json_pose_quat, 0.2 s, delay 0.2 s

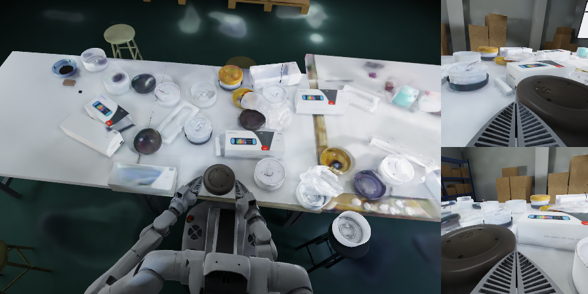R 480 -33 120, 88 38 -27, 38 -92 -5, 0. L 484 159 116, 88 -40 -27, -40 -92 6, 0. Camera -112 25 1411, 53 3 -85, 10 -99 2
{"right": {"position": [0.480, -0.033, 0.120], "rotation": [0.137, -0.786, -0.137, -0.587], "gripper": 0.000}, "left": {"position": [0.484, 0.159, 0.116], "rotation": [0.146, 0.783, -0.144, 0.587], "gripper": 0.000}}

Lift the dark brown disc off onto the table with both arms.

{"right": {"position": [0.470, -0.002, 0.070], "rotation": [0.154, -0.785, -0.147, -0.582]}, "left": {"position": [0.468, 0.177, 0.066], "rotation": [0.150, 0.785, -0.142, 0.584], "gripper": 0.001}}
